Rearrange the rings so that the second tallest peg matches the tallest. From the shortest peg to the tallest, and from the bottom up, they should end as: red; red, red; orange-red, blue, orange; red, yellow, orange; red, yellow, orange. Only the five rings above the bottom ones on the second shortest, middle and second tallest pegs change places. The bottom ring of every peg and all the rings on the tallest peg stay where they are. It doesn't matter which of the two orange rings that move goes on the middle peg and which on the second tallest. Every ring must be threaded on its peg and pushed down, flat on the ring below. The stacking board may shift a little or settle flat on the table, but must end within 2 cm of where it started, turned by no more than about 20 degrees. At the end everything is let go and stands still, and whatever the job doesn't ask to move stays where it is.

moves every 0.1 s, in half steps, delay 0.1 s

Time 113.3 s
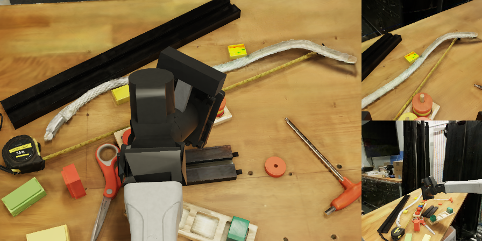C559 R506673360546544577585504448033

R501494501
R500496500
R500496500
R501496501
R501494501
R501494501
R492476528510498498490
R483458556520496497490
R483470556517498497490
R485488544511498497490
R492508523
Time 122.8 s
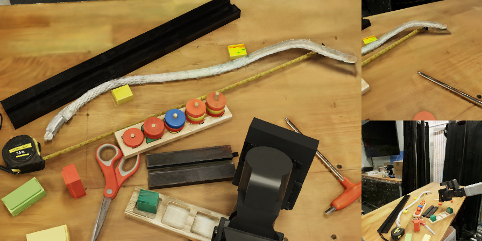C559 R536683339537543582591500459049

R498524487493496502500
R497522489496496502500
R498518490
R501506496
R506494500
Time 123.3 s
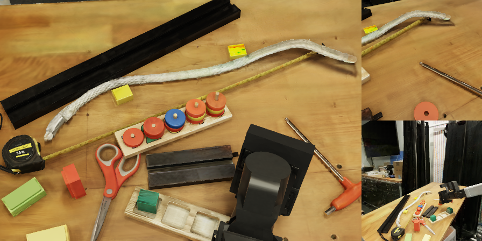C559 R534687338534546582592500461049

R504490501
R503490503
R502490504
R500490503
R500490503
R502490504
R500490503
R500490503
R513486524
R522482541506502497500
R529480553507504498500
R523488539
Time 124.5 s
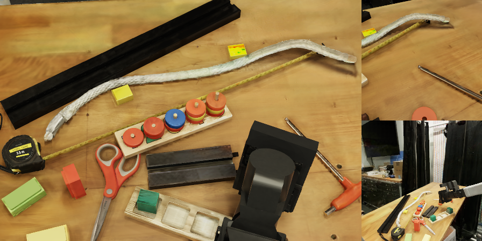C559 R536686340535545582592500461049

R515508522500502500500
R509520511496502502500
R509526511
R507526510496502502500
R507522510496502502500
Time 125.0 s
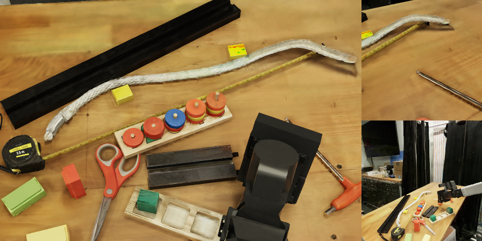C559 R538688343535546582592500460049

R507520510
R507520510496502502500
R507522510
R507516510
R507510510
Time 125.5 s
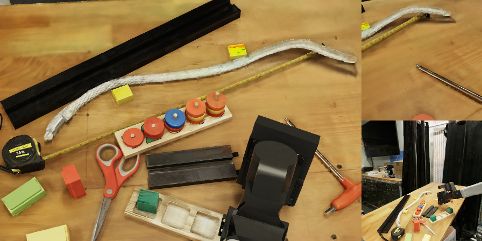C559 R538692343535548580592500460049

R507504510
R507502510
R507502510
R506502508
R506500508
R504496507
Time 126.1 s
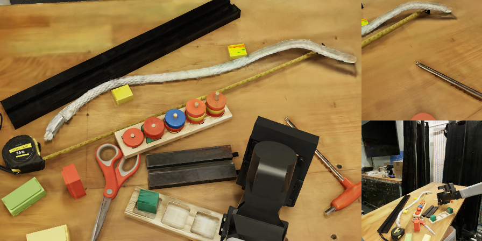C559 R538694343535549580592500460049

R504496504
R503496503
R501496501
hold
hold
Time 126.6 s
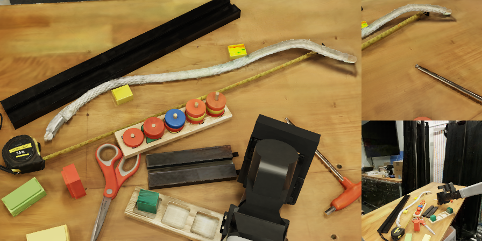C559 R539693344535548580592500460049

hold
R500500500500500500475
R500500500500500500475
R500500500500500500487
R500500500500500500492
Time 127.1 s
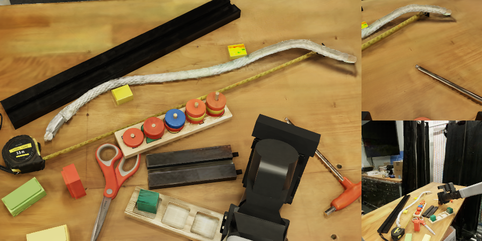C559 R539693344535548580592500460033

R500500500500500500492
R500500500500500500492
R499462499508500497490
R498426496514500494490
R497404494520500494490
R494386492524500492490
R476376502524500492490
